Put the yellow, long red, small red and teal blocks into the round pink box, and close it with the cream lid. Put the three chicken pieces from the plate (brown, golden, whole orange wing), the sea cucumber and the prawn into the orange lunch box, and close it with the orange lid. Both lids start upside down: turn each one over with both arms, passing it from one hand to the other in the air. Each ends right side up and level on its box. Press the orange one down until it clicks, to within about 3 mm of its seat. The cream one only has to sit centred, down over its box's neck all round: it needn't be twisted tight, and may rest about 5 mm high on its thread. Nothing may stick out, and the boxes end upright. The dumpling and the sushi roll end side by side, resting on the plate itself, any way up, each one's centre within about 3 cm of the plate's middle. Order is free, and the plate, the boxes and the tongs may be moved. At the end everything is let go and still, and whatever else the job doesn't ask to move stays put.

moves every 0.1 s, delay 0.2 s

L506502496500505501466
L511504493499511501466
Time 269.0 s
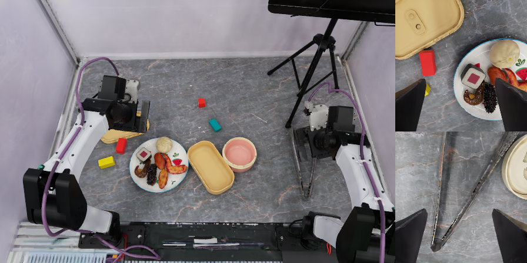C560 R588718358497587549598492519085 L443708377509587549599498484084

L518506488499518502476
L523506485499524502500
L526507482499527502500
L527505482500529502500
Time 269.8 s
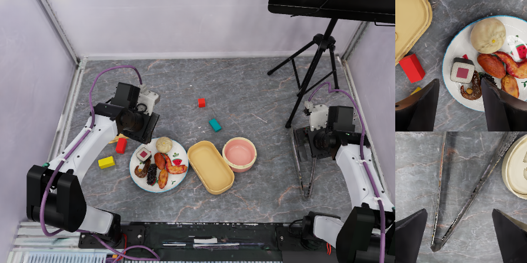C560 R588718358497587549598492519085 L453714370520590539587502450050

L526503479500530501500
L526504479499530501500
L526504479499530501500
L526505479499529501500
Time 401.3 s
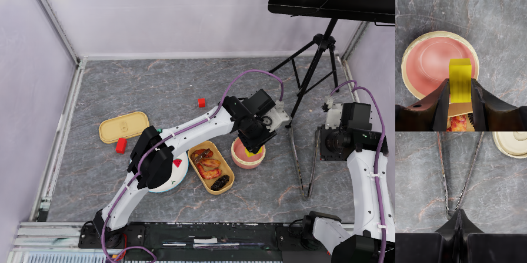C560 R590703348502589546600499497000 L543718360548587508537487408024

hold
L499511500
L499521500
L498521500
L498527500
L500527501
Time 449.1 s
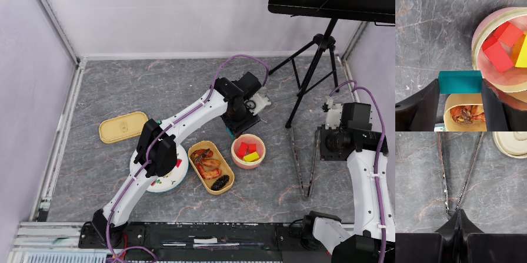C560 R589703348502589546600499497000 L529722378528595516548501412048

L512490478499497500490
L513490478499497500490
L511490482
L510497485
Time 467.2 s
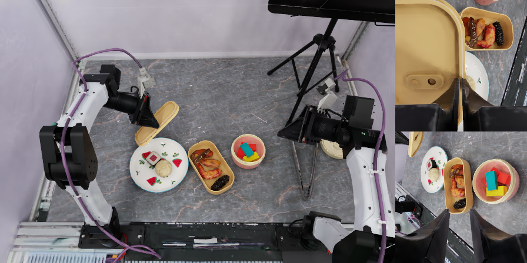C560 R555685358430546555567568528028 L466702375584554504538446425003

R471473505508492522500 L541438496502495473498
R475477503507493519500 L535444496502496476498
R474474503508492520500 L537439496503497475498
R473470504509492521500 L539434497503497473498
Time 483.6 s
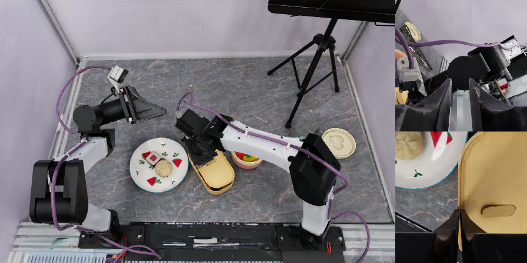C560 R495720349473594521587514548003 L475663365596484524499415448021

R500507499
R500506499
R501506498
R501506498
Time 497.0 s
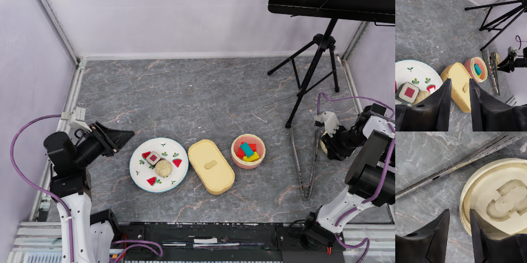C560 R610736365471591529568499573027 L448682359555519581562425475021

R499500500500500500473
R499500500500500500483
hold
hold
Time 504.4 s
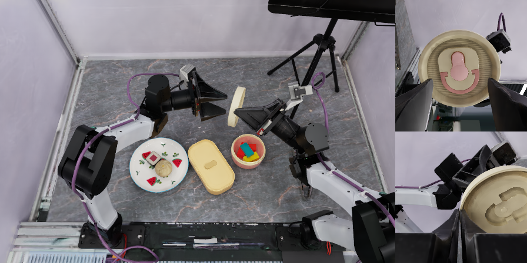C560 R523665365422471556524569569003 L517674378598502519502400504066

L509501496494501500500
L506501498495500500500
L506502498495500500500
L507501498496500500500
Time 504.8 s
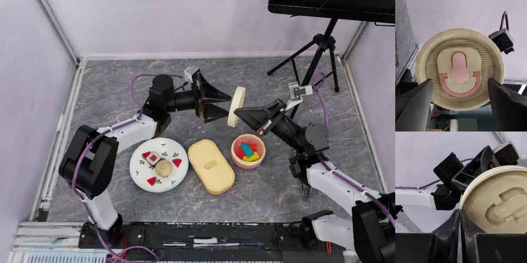C560 R523665365422472556525569568003 L520675376598504517503400507066

L507501498497500500500
L506500498
L503500499
hold
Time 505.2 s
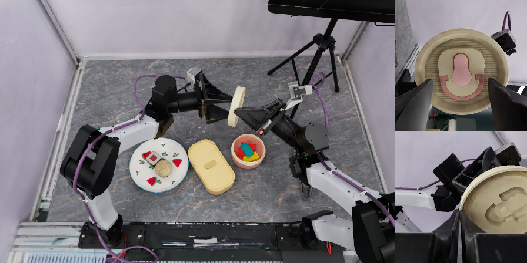C560 R523665366422472556525569568003 L522675375598505517503400508066

hold
hold
hold
L500500500498500499494
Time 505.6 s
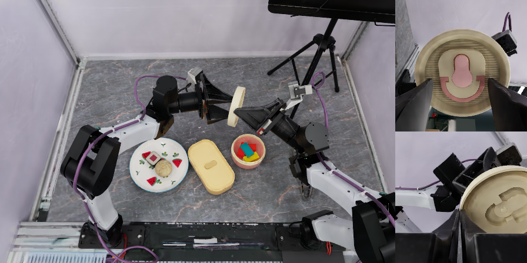C560 R523665365422472556524569568003 L522675375598505517503400509066

L500500500499500500494
L500500500499500500489
L500500500500500500489
L500500500500500500489
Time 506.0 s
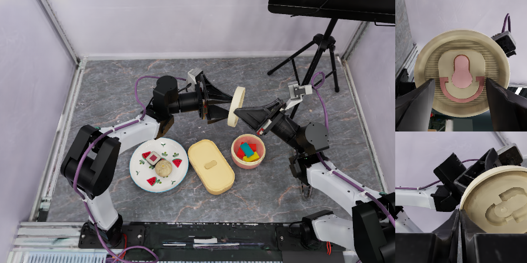C560 R523665365422472556524569568003 L522675376598505517503401511060

L500500499500500500489
L500500499500500500494
L500500499500500500494
L500500499500500500494
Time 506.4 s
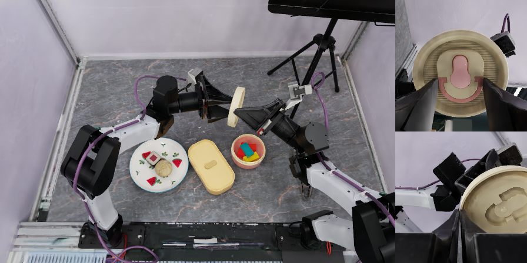C560 R523665365422472556524569568003 L522675376598505518503401511054

L500500499500500500504
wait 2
R500499500501500500523
R500499500501500500523
R500499500501500500519
hold
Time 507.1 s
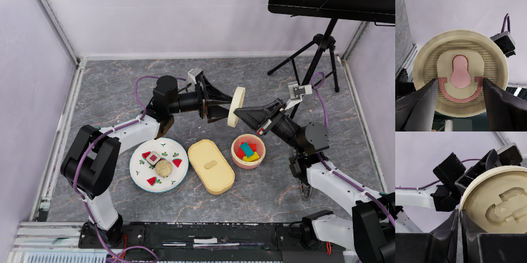C560 R523665365422472556524569569014 L522675376598505518503401511054

R500502501
R500502501
R500502500
R514502496
R528502491
R530502490
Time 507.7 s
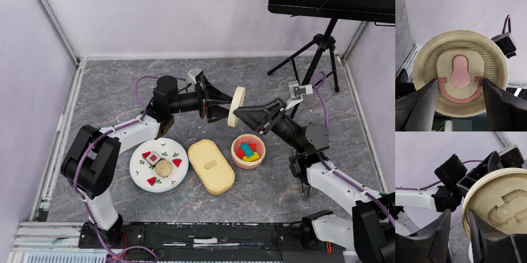C560 R523664365422471556524568569025 L522675376598505518503401511054

R534508496496504497500 L489502503502500503500
R532516504492505495500 L480505507504500505500
R526522508490506495500 L478504508504500506500
R525526521487511493500 L486504503508502510500
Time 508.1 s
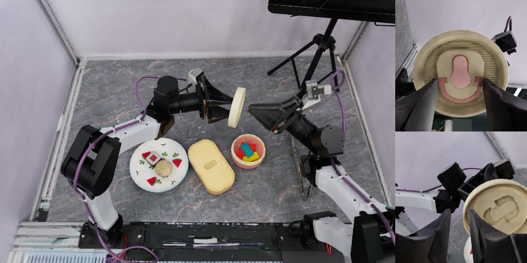C560 R533660364424468557528564572025 L522676375598506517504401512054

R520527530485513491500 L497503495512504515500
R514524527487511491500 L503497492512505513500
R520521531488515489500 L507494490515506515500
R525525534487519487500 L507498491516505517500
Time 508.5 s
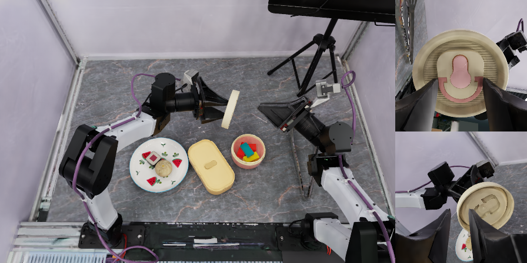C560 R540663370429478567538567563025 L520682377597518517517402508054

R531530535485521485500 L508504493517505521500
R535532534484522482500 L508507493517505523500
R537537528483522480500 L508511494517505524500
R538540523482521479500 L507516495516504525500
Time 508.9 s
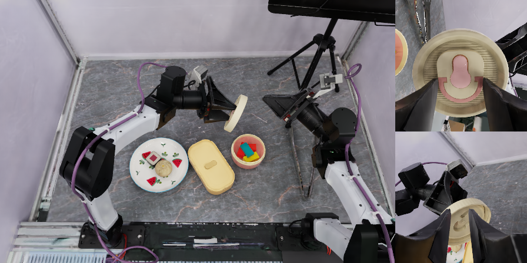C560 R546665377436489576552567553025 L523682375594530514530405496054

R539543516480519478500 L506521496515504526500
R540544510479517477500 L506527497514503528500
R540543503479515477500 L505529498513503528500
R539544497478514476500 L505528499514503528500
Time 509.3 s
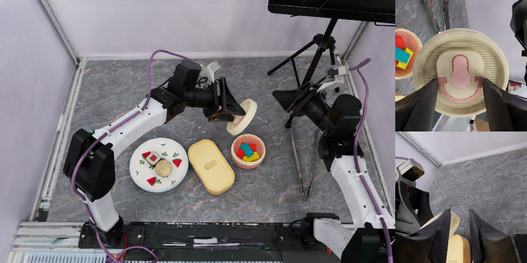C560 R557670383453511588573560532025 L528684371586548516551417477054

R538544489477512476500 L504525499514503528500
R538542484476510476500 L503523500515503528500
R539540479476509476500 L503522500515503527500
R539540476475508476500 L502522500515503527500
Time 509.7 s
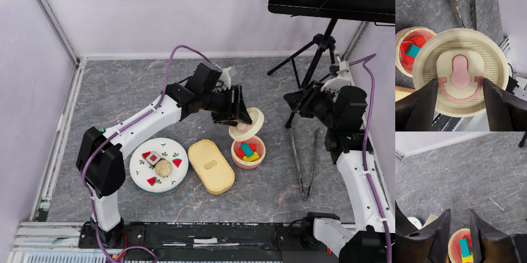C560 R566676382468532589587548514025 L533690369573565520567435465054

R528535480480505482500 L501522501514503528500
R518529484484503488500 L501522502514503528500
R510522489489501493500 L500521502515503528500
R507516493493501495500 L499521501515502528500
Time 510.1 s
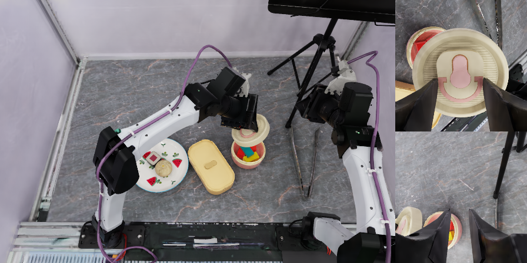C560 R575682378480550584594533502025 L537695367558577526578457454054

R506510496495501497500 L498526501515502528500
R505508497496501497500 L498530502515502528500
R504507498497501498500 L494534504512501523500
R502505498 L490533507508500517500
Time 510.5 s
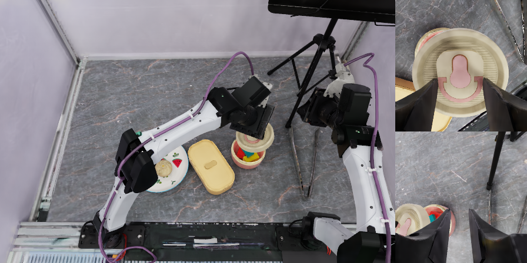C560 R576684376482554582595531501025 L541700365544583534582479447054

R501502499 L488526509506499511500
L489521510505498508500
L493519509504499505500
L496514510504499503500
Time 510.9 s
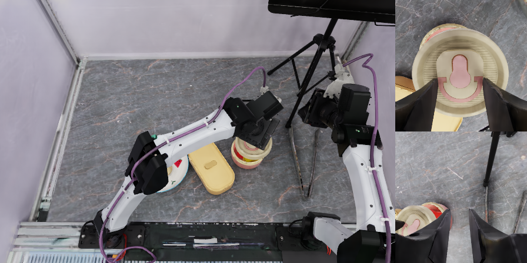C560 R576686376483556581596529499025 L541710363531587538583495444054

L498514509504499503500
L498512508504499503500
L499513508504499502500
L498516506503500503500
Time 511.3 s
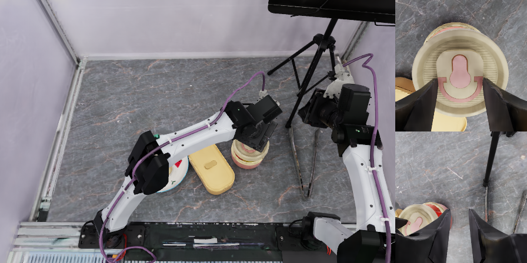C560 R576686376483556581596529499025 L540713364529587540583498445054

L498514505502500503500
L498508505502500503500
L499506505502500502500
L498506505502500502500
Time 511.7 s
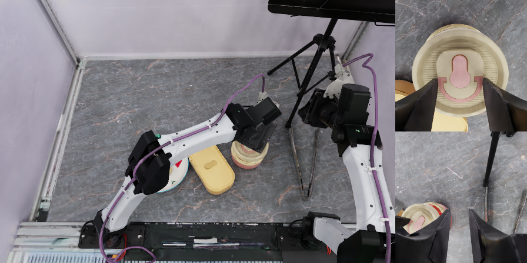C560 R576686376483556581596529499025 L540715364529587541583498445054

L498507505502500502500
L498507505502500502500
L497507504502500503500
L497506503
L498505502
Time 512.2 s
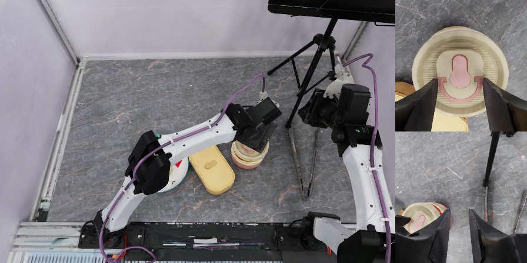C560 R576686376483556581596529499025 L540716365529586542583499444054

L499502501
hold
hold
hold
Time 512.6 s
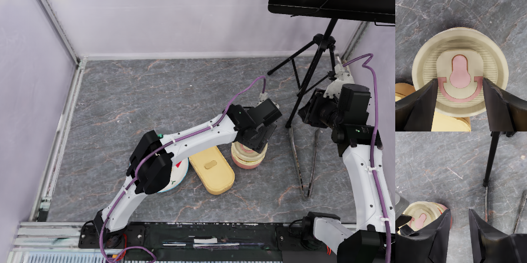C560 R576686376483556581596529499025 L540717366527586543583502444054

L500504499
L500509499
L500509499
L500508499
L502504500
L503505500
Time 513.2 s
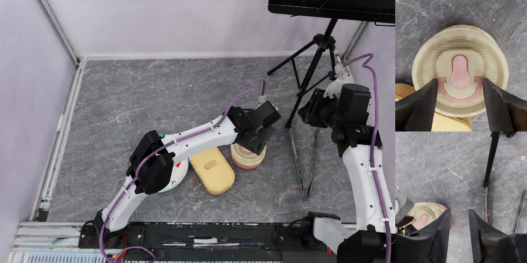C560 R576685376483556581596529499025 L539720365526587542583502444054

L502504500
L502505500
L500506500
L500506500
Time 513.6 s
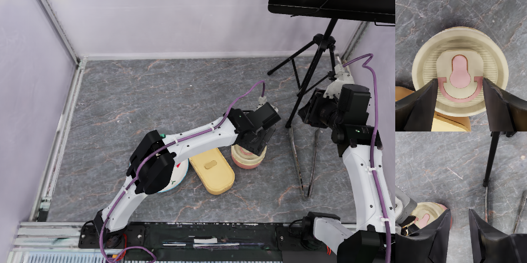C560 R576686376483556581596529499025 L540722366527587542583502444054

L499507499
L500504499
L500502499
hold
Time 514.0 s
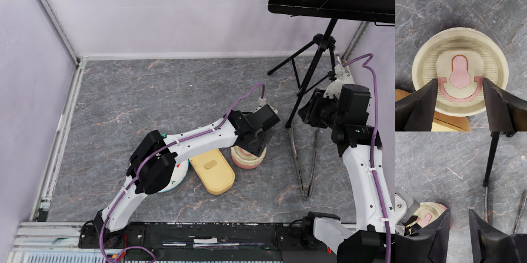C560 R576686376483556581596529499025 L540724366527586543583502444054

hold
L500500499500499499514
L500501499500499499513
L500500499500499499511
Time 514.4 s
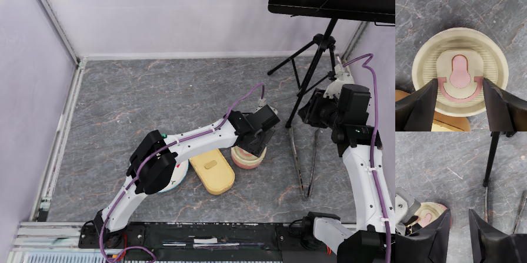C560 R576686376483556581596529499025 L540724366527586543583502444055

hold
L498500498
L498500497
R505505492496499498500 L497496497
